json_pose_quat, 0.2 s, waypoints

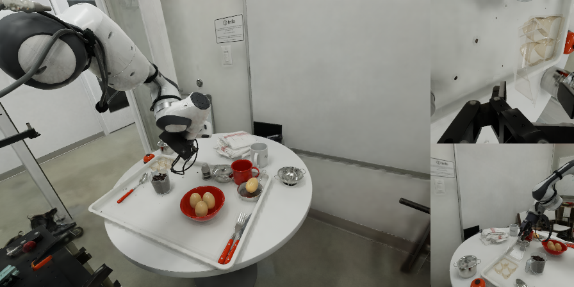R 697 87 146, 16 63 -76, -6 78 63, 58. Camera 139 -559 585, 70 55 -46, 56 -82 -14
{"arm": {"position": [0.697, 0.087, 0.146], "rotation": [0.084, 0.000, 0.939, 0.334], "gripper": 0.058}}

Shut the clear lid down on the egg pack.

{"arm": {"position": [0.697, 0.107, 0.121], "rotation": [0.083, -0.002, 0.938, 0.337], "gripper": 0.057}}
